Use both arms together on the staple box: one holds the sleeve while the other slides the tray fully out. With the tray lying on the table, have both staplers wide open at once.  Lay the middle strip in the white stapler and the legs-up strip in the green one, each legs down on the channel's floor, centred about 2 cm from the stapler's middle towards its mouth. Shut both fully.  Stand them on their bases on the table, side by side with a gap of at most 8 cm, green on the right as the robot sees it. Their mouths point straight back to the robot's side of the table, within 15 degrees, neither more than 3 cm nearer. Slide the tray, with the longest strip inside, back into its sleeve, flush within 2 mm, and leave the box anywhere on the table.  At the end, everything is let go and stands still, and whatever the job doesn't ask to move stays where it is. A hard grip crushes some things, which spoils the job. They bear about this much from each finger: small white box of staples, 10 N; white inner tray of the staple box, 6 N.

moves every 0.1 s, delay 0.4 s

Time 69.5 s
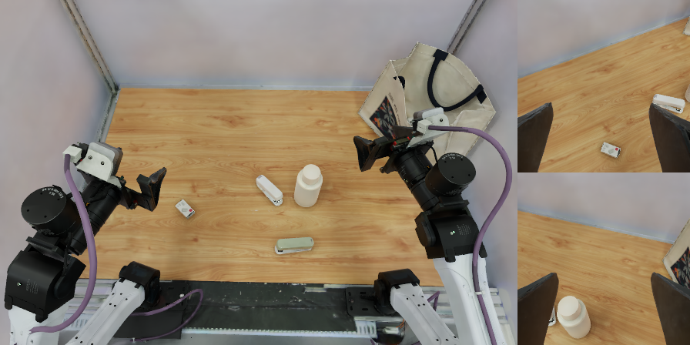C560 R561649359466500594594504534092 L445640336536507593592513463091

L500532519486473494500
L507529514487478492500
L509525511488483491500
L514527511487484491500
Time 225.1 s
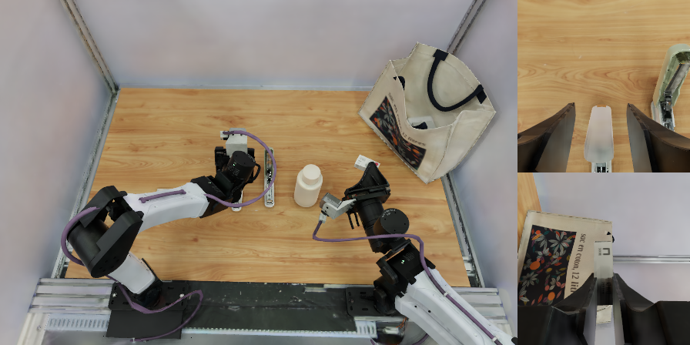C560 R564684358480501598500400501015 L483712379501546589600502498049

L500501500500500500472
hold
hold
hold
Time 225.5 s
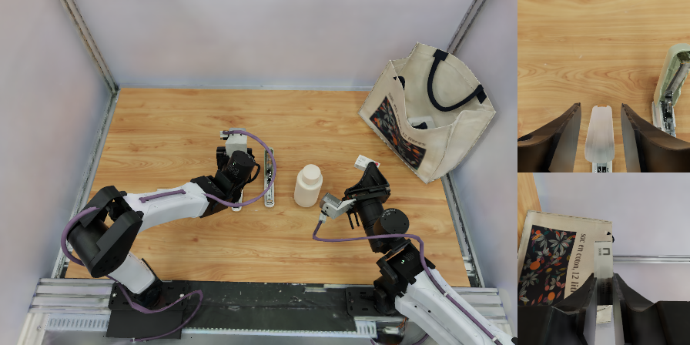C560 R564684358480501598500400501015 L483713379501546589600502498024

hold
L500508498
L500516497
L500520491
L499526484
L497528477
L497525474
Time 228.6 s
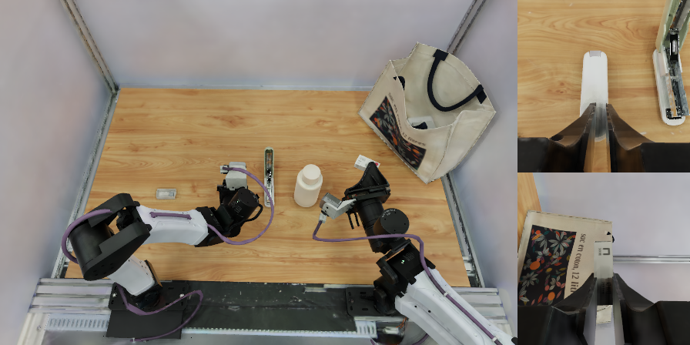C560 R564684358480501598500400501015 L482727362502546589600500497009

L498502499
L499502499
L499502499
L499502499
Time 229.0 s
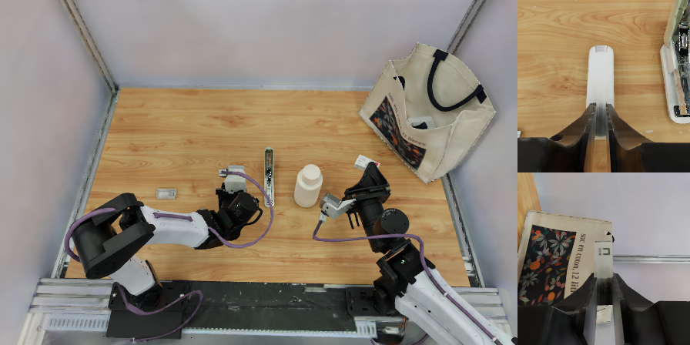C560 R564684358480501598500400501015 L482728362501545589600501499009

L499502499
L499502499
L499502499
L499502499
L499502499
L499502499
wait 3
L500499499
L500496500
L500493500
L501490500
L502477501
L504464501
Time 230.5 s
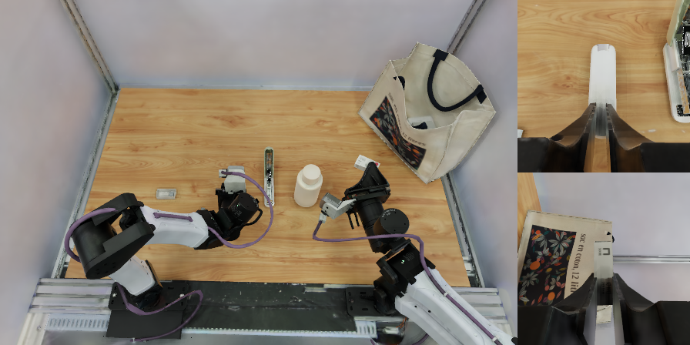C560 R564684358480501598500400501015 L481728362500545589600502499009

L500460502496501498500
L496461502491502498500
L488472500484504498500
L480483498479505499500
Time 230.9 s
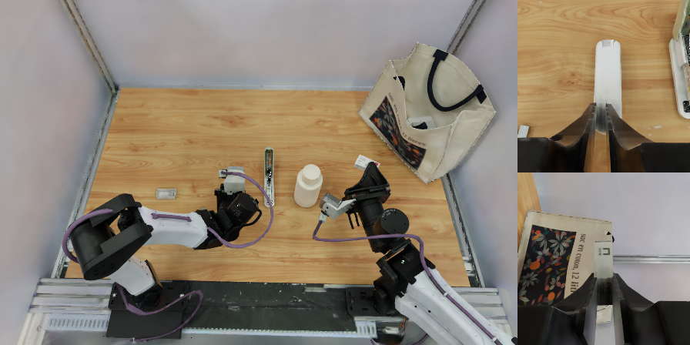C560 R564684358480501598500400501015 L479727360499547588600505499009

L477490495475507500517
L479492492473509500517
L482492491473510499512
L483493491473511498500
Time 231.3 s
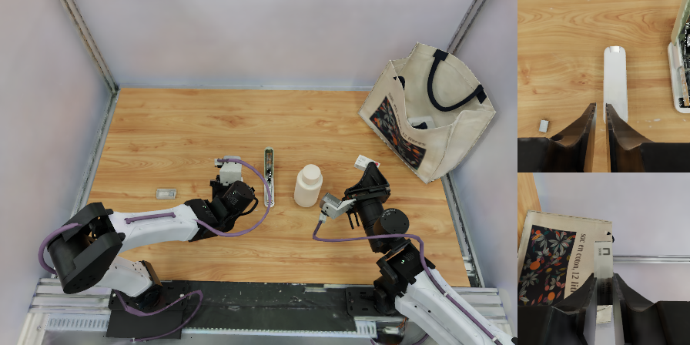C560 R564684358480501598500400501015 L475720361499557582600506498009

L482500490473511498500
L483508491474511498500
L492507493481510498500
L498510496486509497500
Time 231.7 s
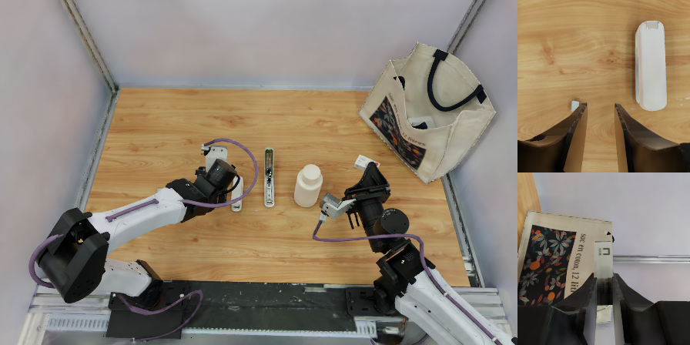C560 R564684358480501598500400501015 L466722360498576565599508494025

L504507501493508495500
L505506507496506495500
L503506509498504495500
L504506509499503496500
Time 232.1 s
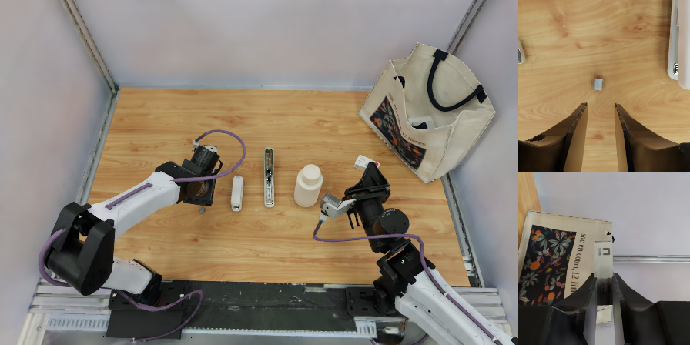C560 R564684358480501598500400501015 L458728355499592540599508486025

L505504510501503496500
L505504510501502496500
L504504509501502496500
L503505509501502496500
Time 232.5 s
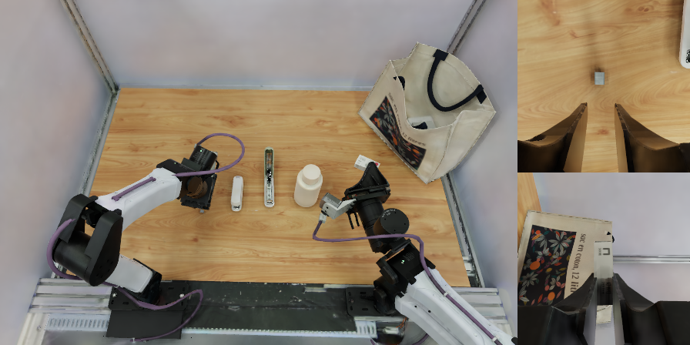C560 R564684358480501598500400501015 L457731354500594533598506482025

L503505508501502496500
L504502509502501496500
L505499510503501496500
L506497510504501496500
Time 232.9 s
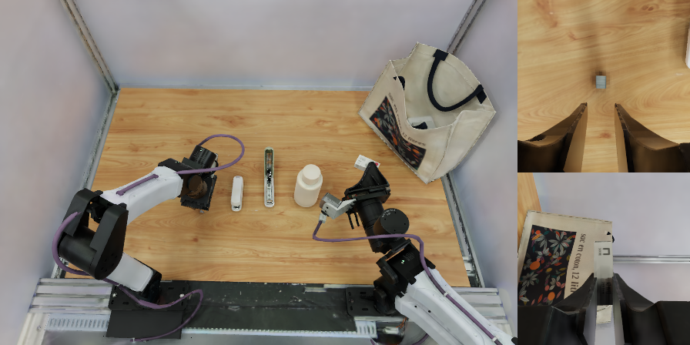C560 R564684358480501598500400501015 L456734354501595530598506480025

L506496510504501496500
L505496509504500496500
L505496509503500496500
L505496508503500496500
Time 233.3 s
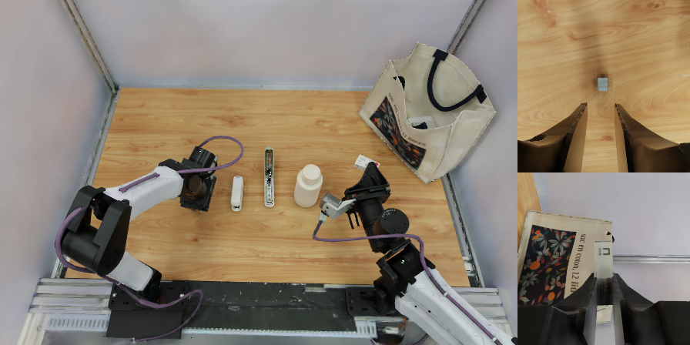C560 R564684358480501598500400501015 L455736354501596529598505480025

L504497506502500497500
L503497505
L502497503
L501497502
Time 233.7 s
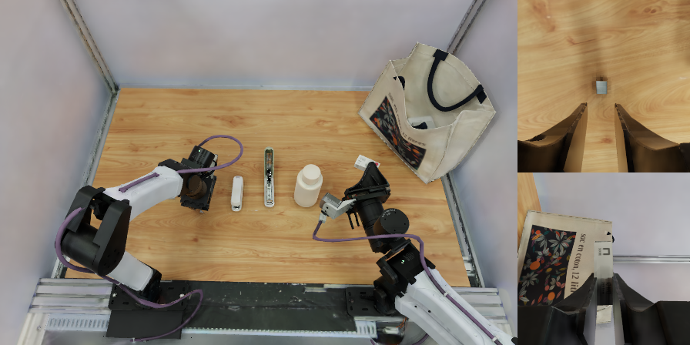C560 R564684358480501598500400501015 L456736355502595530598504480025

L501498502
L500498502
L500498502
L500498502
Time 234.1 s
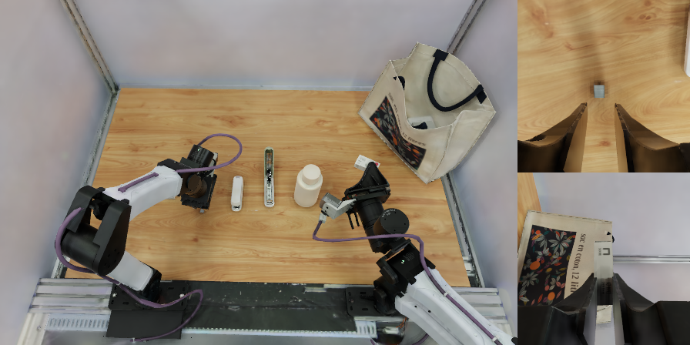C560 R564684358480501598500400501015 L457736356504595531598502480025

L501498502
L501498501
L501498501
L501498502
L501498501
L501498501
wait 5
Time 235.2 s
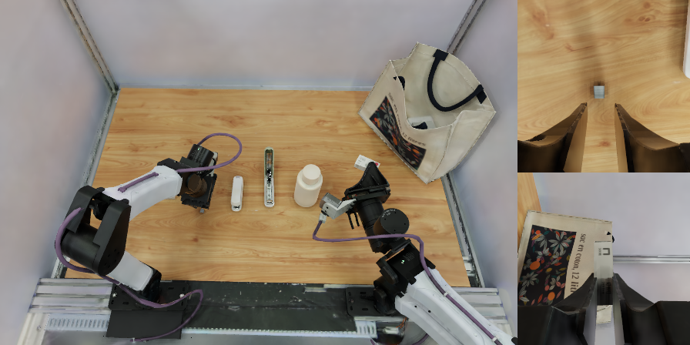C560 R564684358480501598500400501015 L457735356505595531598502480025

L499505501
L499509502500499500500
L499512503500498500500
L498515503
L497516501499497501500
L496518499499497501500
L496519497498498501500
L495521495498498501500
L494521493497498502500
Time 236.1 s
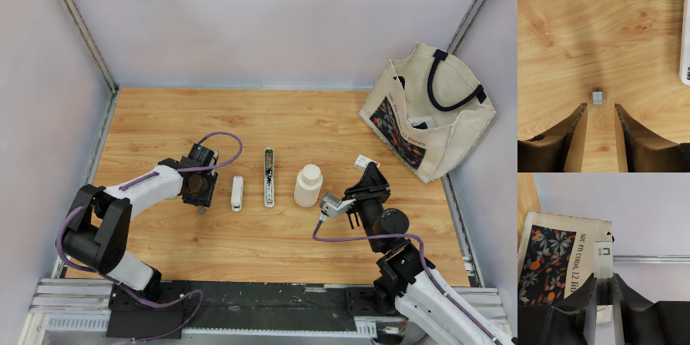C560 R564684358480501598500400501015 L458736358505594533598501480025

L493518493497498502500
L494515493497498502500
L494514493497498502500
L493514493497498502500
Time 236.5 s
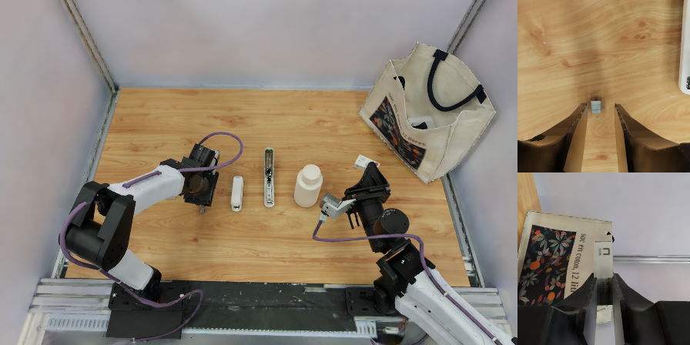C560 R564684358480501598500400501015 L458738359506594534598501480025

L493514492497498502500
L494512493497498502500
L496506496
L498502500
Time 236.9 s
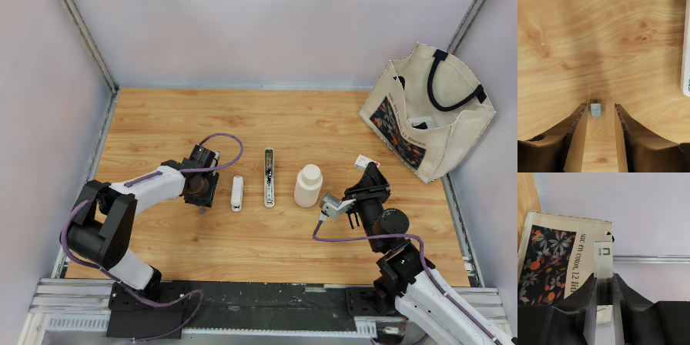C560 R564684358480501598500400501015 L458739359506594534598501480025

L498500501
hold
hold
hold
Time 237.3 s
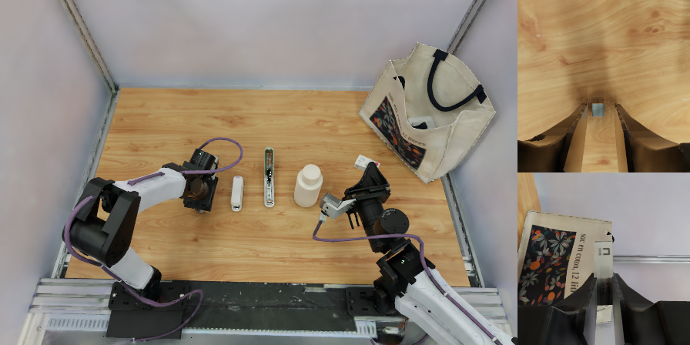C560 R564684358480501598500400501015 L457742357504595531598502481025

hold
hold
L500500499500500500485
L500500499500500500485
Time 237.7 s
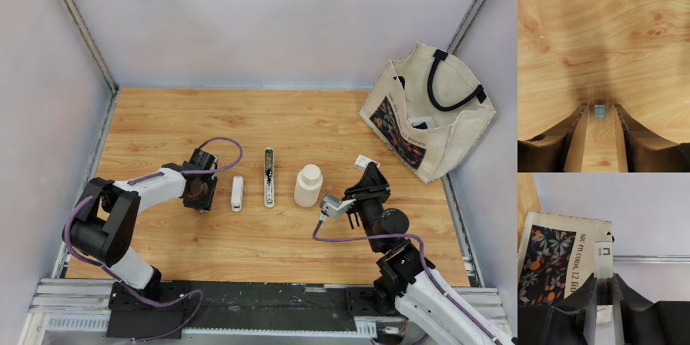C560 R564684358480501598500400501015 L456742358504595532598502482025

L500500499500500500489
L501499500
hold
hold
L501490500
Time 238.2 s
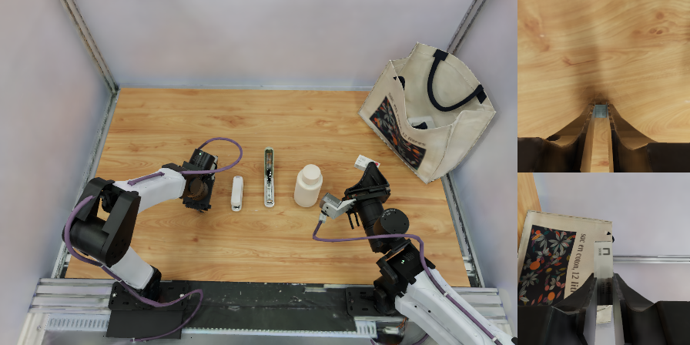C560 R564684358480501598500400501015 L456742357503595531598502482012

L501480500
L509474489
L518468481501499499500
L517472486502499499500
L526478483502498499500
L529484483501495499500
L536485480501494500500
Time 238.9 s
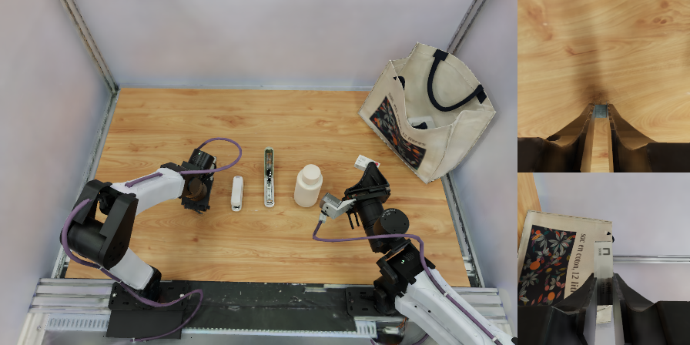C560 R564684358480501598500400501015 L457739354502595530598503483011

L544483487501494499500
L546483497502492499500
L546485504501491499500
L531491503500492501500
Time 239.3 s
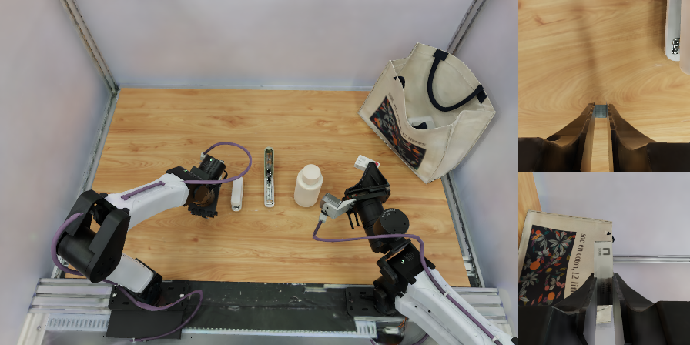C560 R564684358480501598500400501015 L463736348502595530598503483011

L530492505500493501500
L532490508501493501500
L542489511501494501500
L533491509501495501500
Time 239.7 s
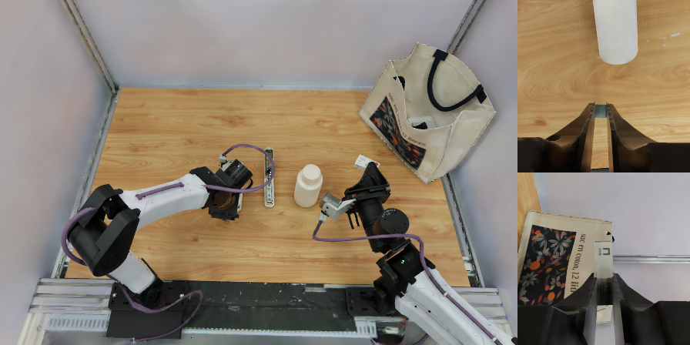C560 R564684358480501598500400501015 L478732346503595532599502486011

L530491513500495501500
L527491518500495502500
L532490523500496501500
L526492518501497501500
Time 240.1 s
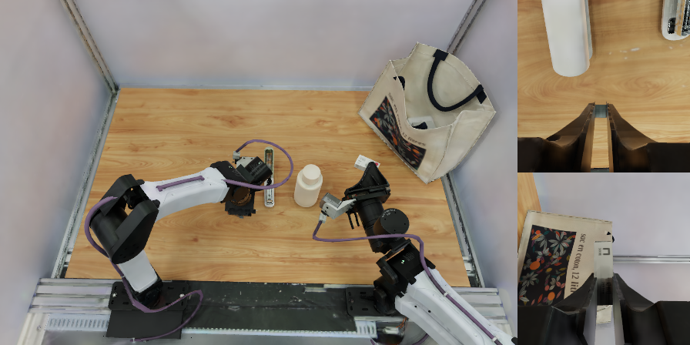C560 R564684358480501598500400501015 L490731349501595532600501492011

L517494514
L512494513
L513493516500499502500
L511495516
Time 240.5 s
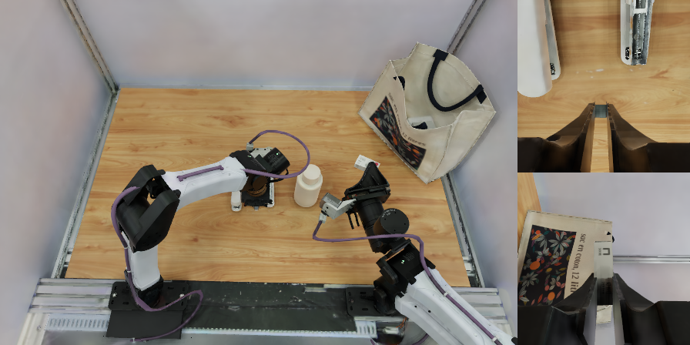C560 R564684358480501598500400501015 L499729356500595532600501497011

L508496513
L505496511
L504495511
L503495511
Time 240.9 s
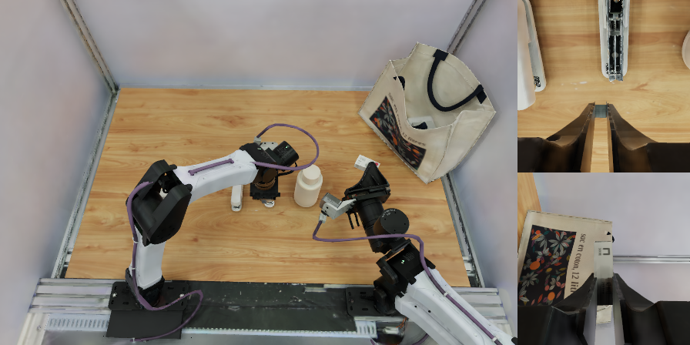C560 R564684358480501598500400501015 L503729359500595532600501498011

L504495511
L504496511500500502500
L502496509
L500496506
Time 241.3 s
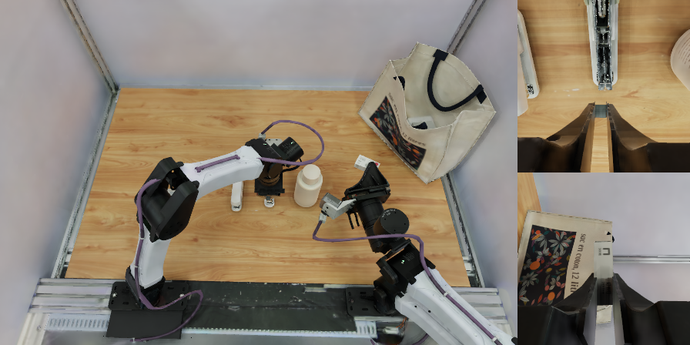C560 R564684358480501598500400501015 L505728362499595532600501498011

L498496504
L499496504
L500496504
L500496504
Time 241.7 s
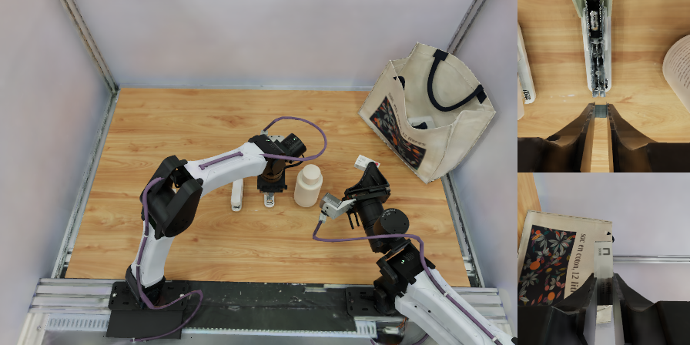C560 R564684358480501598500400501015 L507728363499595532600502499012

L500497504
L498499502
L498500501
hold
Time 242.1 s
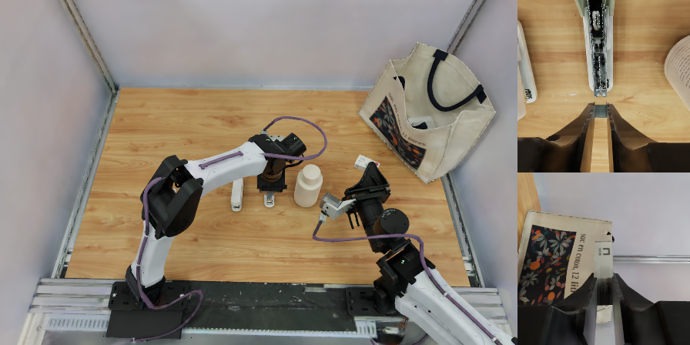C560 R564684358480501598500400501015 L507728364498595532600502499012

hold
hold
hold
hold
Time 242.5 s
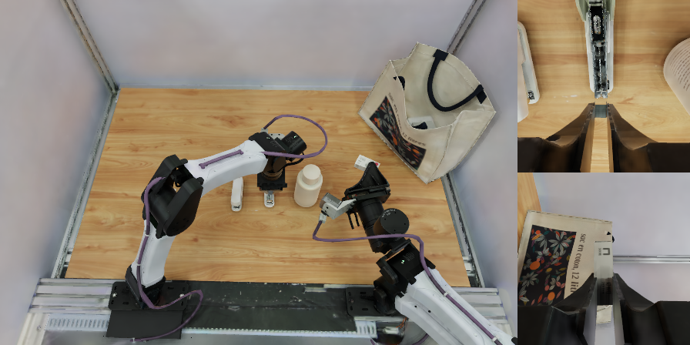C560 R564684358480501598500400501015 L506727364497595532600503499012

L501505503500499499500
L501509506500498499500
L501512507
L502511507
L503509506501498499500
L503508505
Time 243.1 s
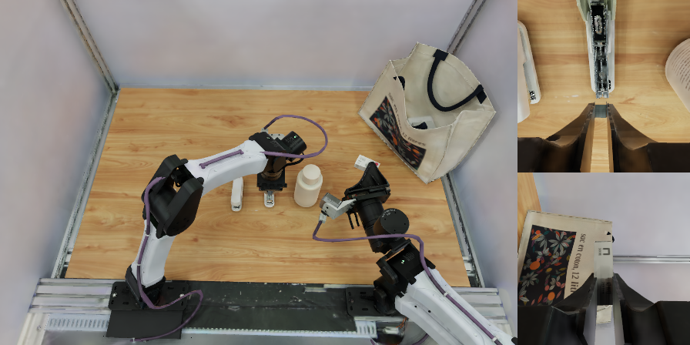C560 R564684358480501598500400501015 L506728365497595531600504499012

L503509506
L503509507501498498500
L502510507501497498500
L502508506501498498500
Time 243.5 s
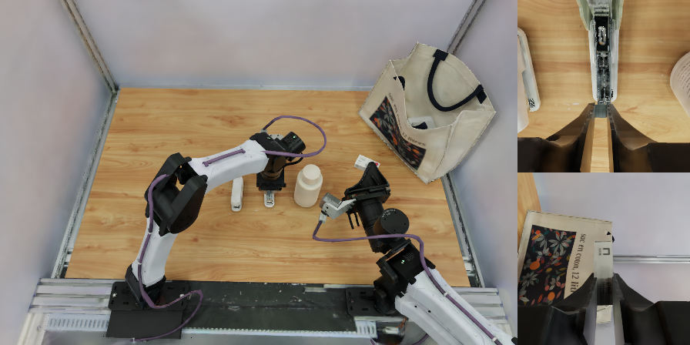C560 R564684358480501598500400501015 L505731366496595531600505500012

L502505504
L502504502
L502503501
L502503500
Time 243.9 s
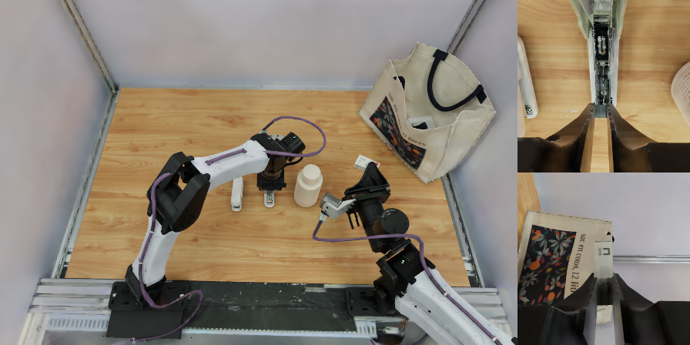C560 R564684358480501598500400501015 L506733368495595531600505501012

L501503500
L501503500
L500504499
L499504498
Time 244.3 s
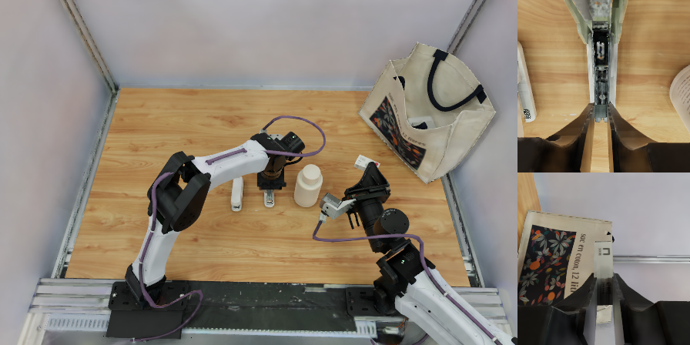C560 R564684358480501598500400501015 L506733368496595532600504501012

L498504497
L498503497
L499502498
hold
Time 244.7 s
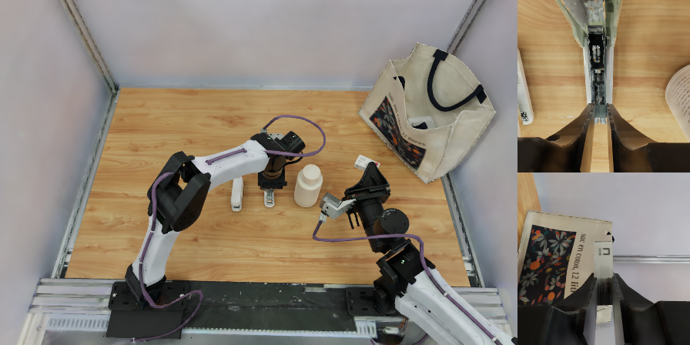C560 R564684358480501598500400501015 L507733369497594533600503501012

hold
L499503499
L499506500
L500506500
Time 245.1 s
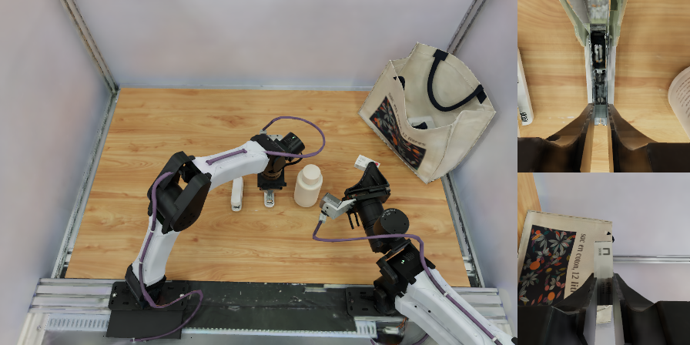C560 R564684358480501598500400501015 L506734368497595532600503502012

L501503501
L501502501
hold
hold
hold
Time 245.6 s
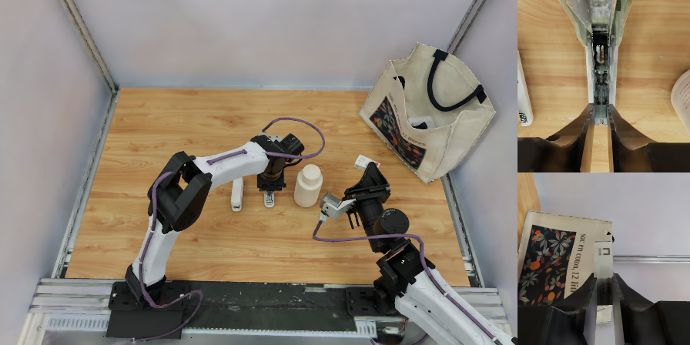C560 R564684358480501598500400501015 L506735368496595532600503502012

L500501500500500500511
L500501500500500500511
L500501500500500500509
hold
hold
